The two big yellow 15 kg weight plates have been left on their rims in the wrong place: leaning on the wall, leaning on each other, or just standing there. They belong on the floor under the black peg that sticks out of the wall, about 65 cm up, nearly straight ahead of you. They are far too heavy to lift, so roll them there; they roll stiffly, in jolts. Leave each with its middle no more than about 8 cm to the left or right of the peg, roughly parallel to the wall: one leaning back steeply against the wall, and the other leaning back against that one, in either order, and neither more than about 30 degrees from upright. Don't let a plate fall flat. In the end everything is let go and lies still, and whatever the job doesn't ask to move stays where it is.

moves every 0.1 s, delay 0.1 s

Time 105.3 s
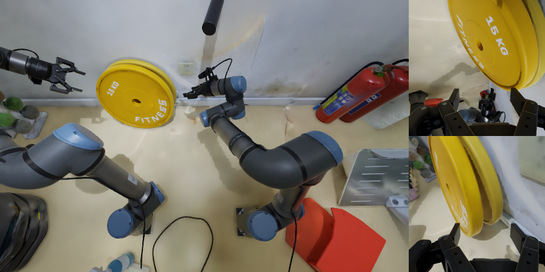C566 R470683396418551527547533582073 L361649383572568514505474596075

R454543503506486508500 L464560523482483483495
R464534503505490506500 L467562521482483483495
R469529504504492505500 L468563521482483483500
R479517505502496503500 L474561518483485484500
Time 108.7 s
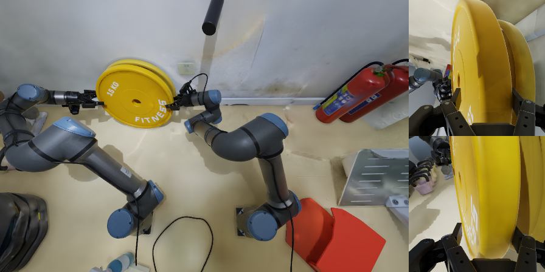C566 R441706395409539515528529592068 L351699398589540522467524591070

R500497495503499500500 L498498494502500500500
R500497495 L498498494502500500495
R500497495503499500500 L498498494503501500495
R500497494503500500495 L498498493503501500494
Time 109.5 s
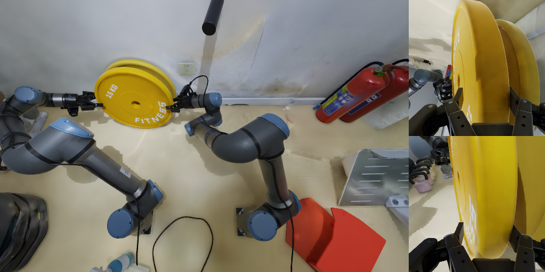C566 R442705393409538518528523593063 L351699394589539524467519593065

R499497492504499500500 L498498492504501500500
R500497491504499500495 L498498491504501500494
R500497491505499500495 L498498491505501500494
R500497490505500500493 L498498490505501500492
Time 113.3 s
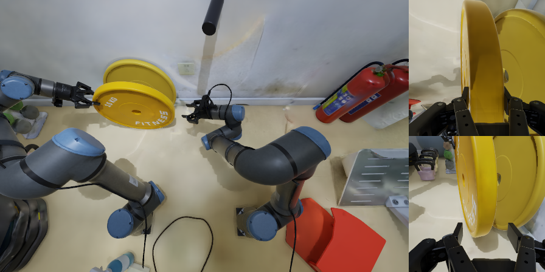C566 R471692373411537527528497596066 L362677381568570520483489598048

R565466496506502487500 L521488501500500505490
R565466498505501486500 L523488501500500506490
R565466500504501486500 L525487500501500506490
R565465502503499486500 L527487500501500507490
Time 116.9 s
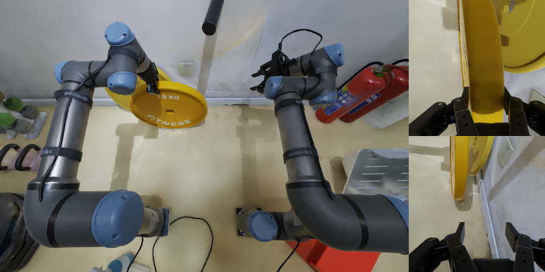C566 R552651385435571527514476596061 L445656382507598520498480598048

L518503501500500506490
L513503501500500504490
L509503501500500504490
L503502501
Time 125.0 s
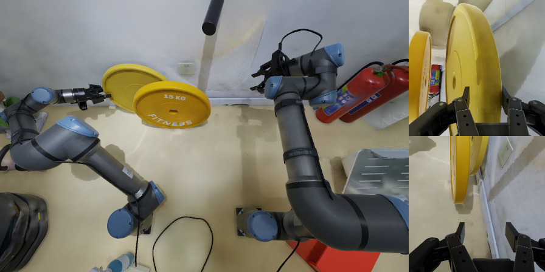C566 R552651385435571527514476596061 L355701411586535536460503592046

L503502491505507499500
L500502493504506500500
L499501495503505500500
L498499497501504503508
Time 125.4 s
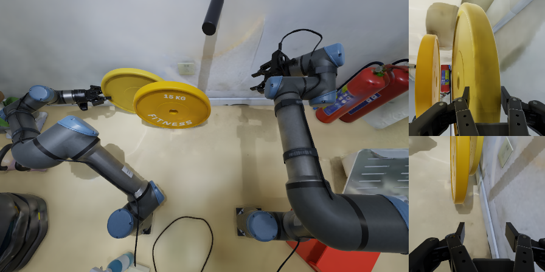C566 R552651385435571527514476596061 L356701408589532531468498595046

L496496499500505505508
L496490500498507512506
L497484500497510517500
L499487499497509516487
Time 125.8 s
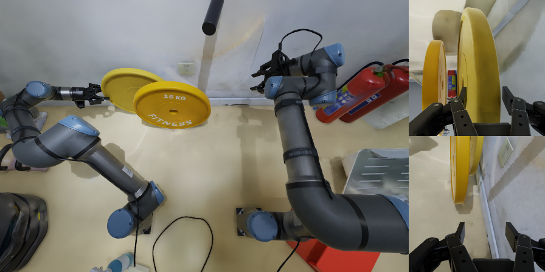C566 R552651385435571527514476596061 L355699407588541524475497597053

L499489499498507511488
L500495500499503505460
L499497501500501502460
L500501501500500500460
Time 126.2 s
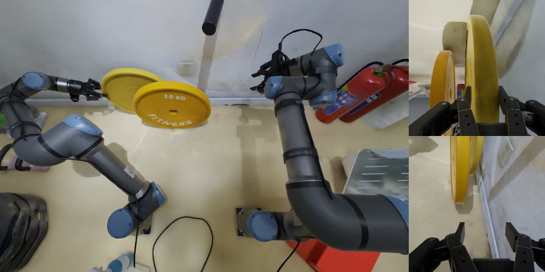C566 R552651385435571527514476596061 L355696407584553516483496599038

L500500500500500500464
L500500500499500500464
L500500500499500500464
hold
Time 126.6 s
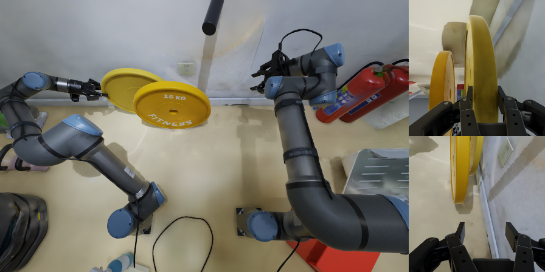C566 R552651385435571527514476596061 L355696407583553516483497599036

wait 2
L501498500
L503497500
L506494500501500501490
L509492500
L512489500501500502490
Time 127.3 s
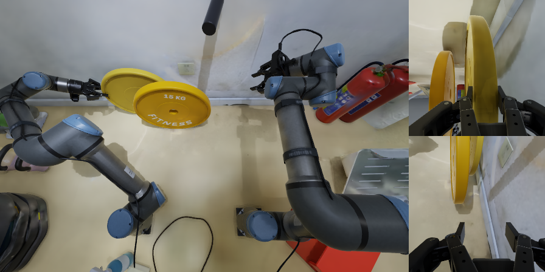C566 R552651385435571527514476596061 L355695407583553516483496599036

L513488501500500502490
L514487501500500503490
L515487501
L517486501501501503490
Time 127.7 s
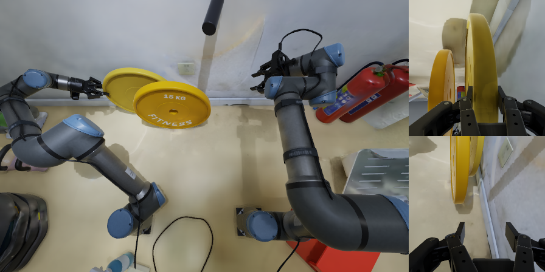C566 R552651385435571527514476596061 L359692407581556516483496599036

L518485501501501503490
L520484502501501504490
L521484502501500503490
L523484502501501504490
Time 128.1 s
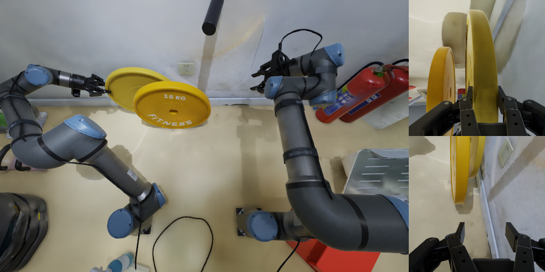C566 R552651385435571527514476596061 L365688407579559516485494599036

L525483502501501504490
L527483502501502504490
L528484502501501504490
L528485502502501505490
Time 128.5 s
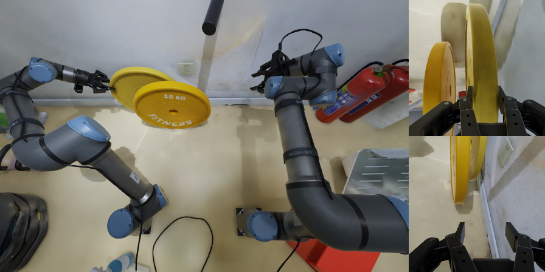C566 R552651385435571527514476596061 L374682408577563515487493599036

L529485501502501505490
L528487500501501505490
L526489500501501505490
L521491500501500505490
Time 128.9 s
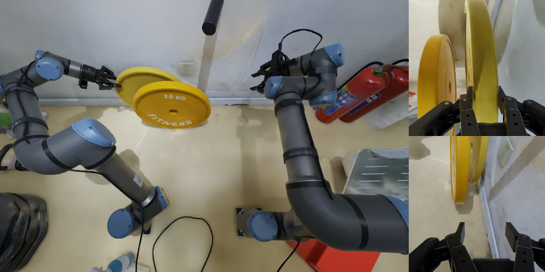C566 R552651385435571527514476596061 L384677408573567515489491599036

L518493500501500504490
L514494500501500503490
L512495500
L510495500501500503490
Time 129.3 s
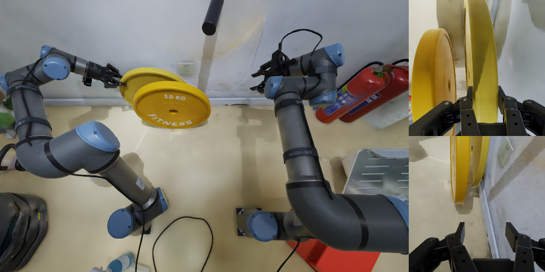C566 R552651385435571527514476596061 L392675408571569515490490599036

L500500500500500500490
L500500500
L496502500
L496502500
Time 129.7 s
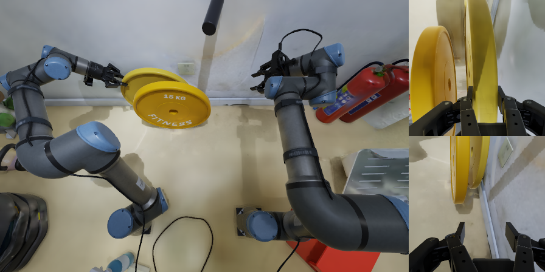C566 R552651385435571527514476596061 L393674408571569514490490599035

L496502500
L496502500
L496502500
L496502501
L496502501
L496502501
L496502500
L496502500
L499501501500500503490
L503500501501499505490
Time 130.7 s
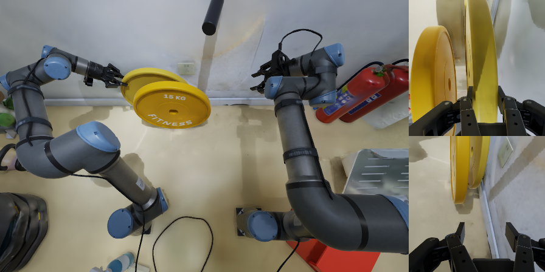C566 R552651385435571527514476596061 L393674408571569514490490599035

L506498501501500505490
L510495500
L514493500500501501490
L516492500501500502490
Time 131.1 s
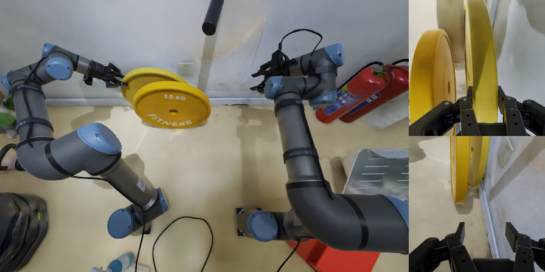C566 R552651385435571527514476596061 L394674408567572515490489599036

L518491500
L518491500501501502490
L520491500
L521491500500501503490
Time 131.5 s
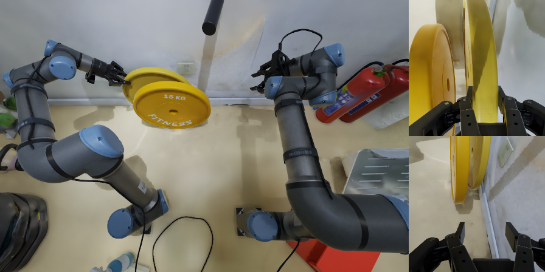C566 R552651385435571527514476596061 L399671408565574516490488599036

L524490500500501503490
L526490500501501504490
L528490500501501503490
L530490499501501504490
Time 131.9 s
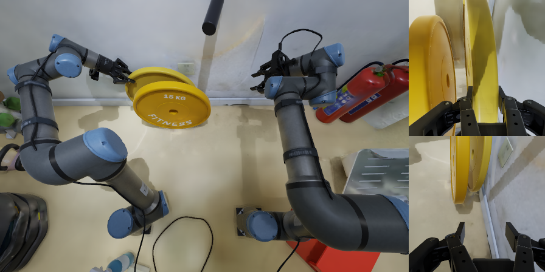C566 R552651385435571527514476596061 L407668408562577515492487599036

L532491499500501504490
L533491499500501504490
L534492499500502504490
L535493499501502505490
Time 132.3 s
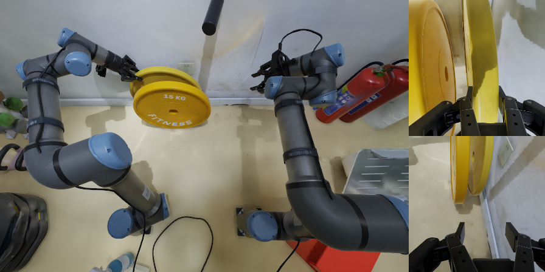C566 R552651385435571527514476596061 L418664408559580515494486599036

L534495499501502505490
L533496499501501505490
L528498498500501505490
L525499498500500505490
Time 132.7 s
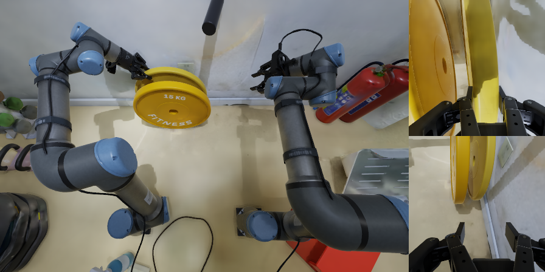C566 R552651385435571527514476596061 L431662408554583515497484599036

L520500498500500504490
L517500499500500503490
L513500500
L511500500500500503490
